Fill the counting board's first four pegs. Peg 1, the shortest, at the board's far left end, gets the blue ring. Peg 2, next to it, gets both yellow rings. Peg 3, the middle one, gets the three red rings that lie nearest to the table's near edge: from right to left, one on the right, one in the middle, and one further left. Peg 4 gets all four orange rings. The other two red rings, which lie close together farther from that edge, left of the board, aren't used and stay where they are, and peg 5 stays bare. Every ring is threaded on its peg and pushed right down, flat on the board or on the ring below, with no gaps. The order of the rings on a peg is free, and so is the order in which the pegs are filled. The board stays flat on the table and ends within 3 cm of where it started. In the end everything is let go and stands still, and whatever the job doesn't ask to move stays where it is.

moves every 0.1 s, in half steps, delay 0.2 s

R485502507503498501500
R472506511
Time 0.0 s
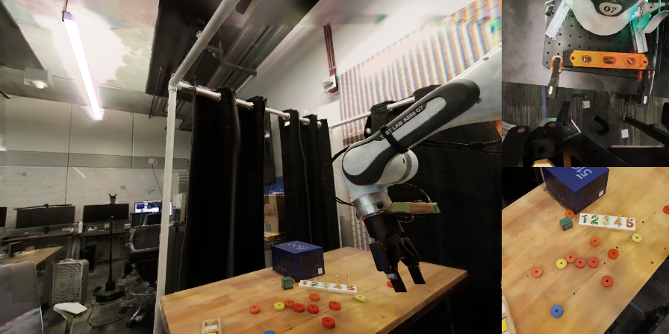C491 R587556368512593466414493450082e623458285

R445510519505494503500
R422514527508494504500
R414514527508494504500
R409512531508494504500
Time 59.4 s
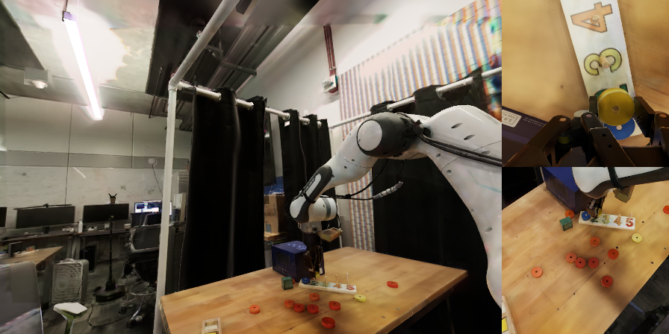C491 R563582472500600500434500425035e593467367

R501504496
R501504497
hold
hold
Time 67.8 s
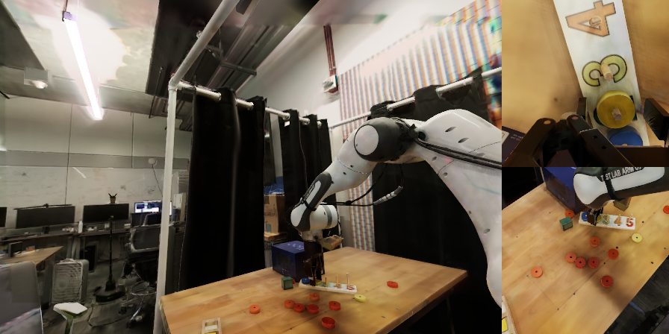C491 R563590471500600500434500425054e593469369

R501472497
R523444474
R545422450500502500500
R564420430
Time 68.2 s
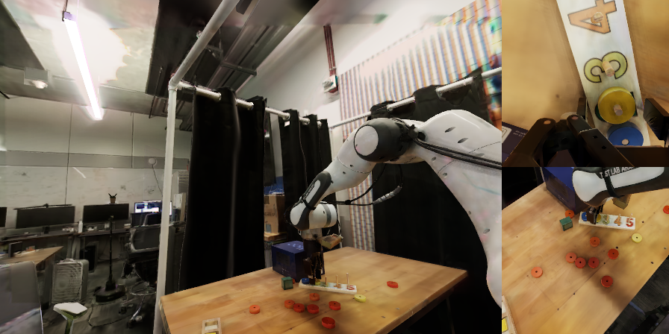C491 R563589472500600499434500425054e593469369

R573428412
R575444399
R558462411
R557470409501502502500
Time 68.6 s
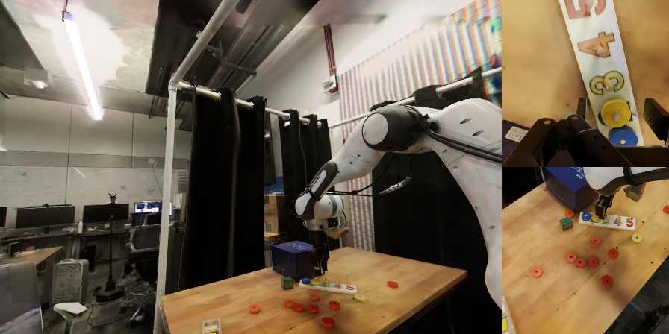C491 R570579467501600499433500425054e596464362

R557472409
R564470404
R554474418
R554488418
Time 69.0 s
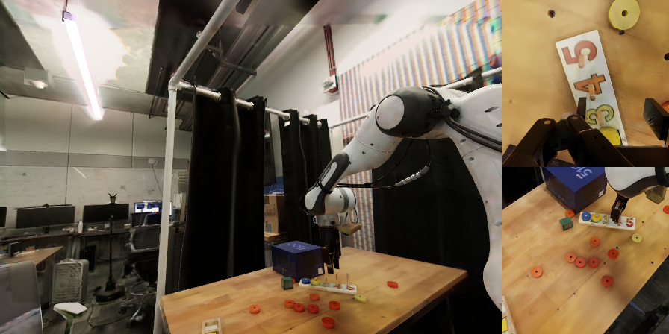C491 R579575458501600498433499426054e600458353

R551502421505502503500
R549512424505502503500
R539512437507502502500
R525518454507500502500
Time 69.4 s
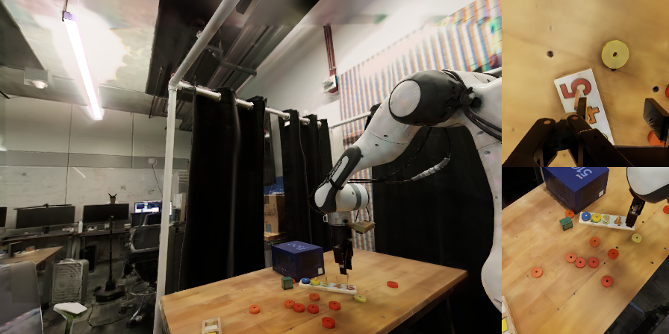C491 R587574449501600497432498427054e603455345

R514522466507500502500
R509526474507500502500
R508526479507500502500
R507524483507500502500
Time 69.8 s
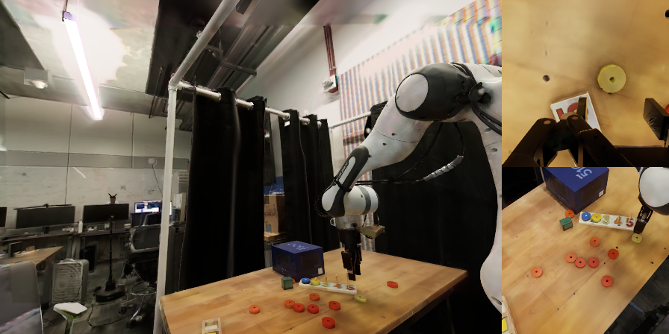C491 R591577444501600497432498427054e604453342

R506520486507500502500
R505520488507500502500
R503520491
R504524492
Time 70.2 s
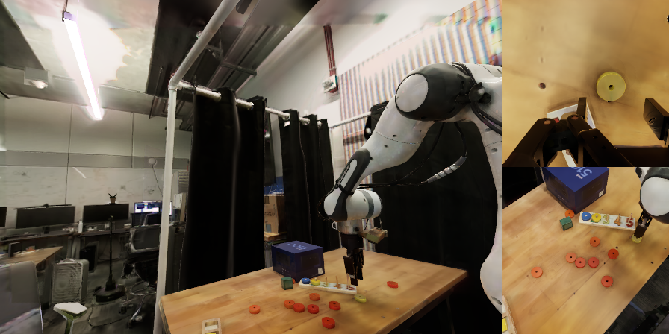C491 R591580442501600497432499427054e604453342

R504520492
R502516493
R502510493
R502506493
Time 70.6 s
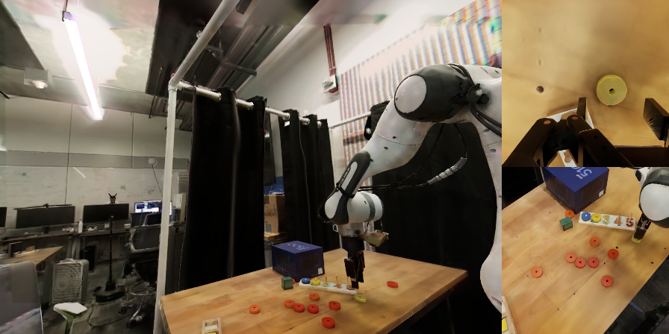C491 R592582442501600498432499427054e604454343

R502504493
R502504493
R502502493
R502500493
